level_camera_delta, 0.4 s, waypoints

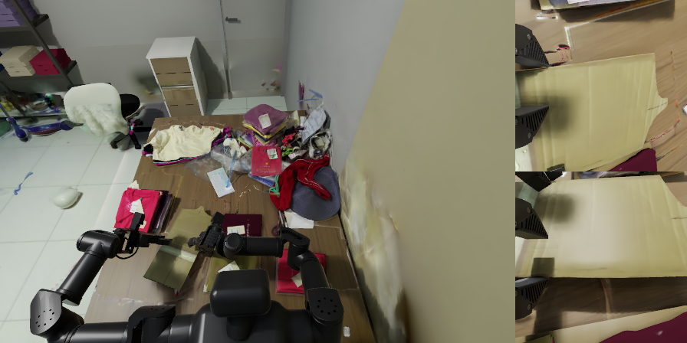R -329 1126 464, -54 83 17, 79 56 -26, 47. L -481 1116 499, 41 85 33, 88 -26 -40, 48. Camera 1187, -2 77 64, 100 3 0

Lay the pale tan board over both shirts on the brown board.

R492490499501499504497 L518499494498503495497
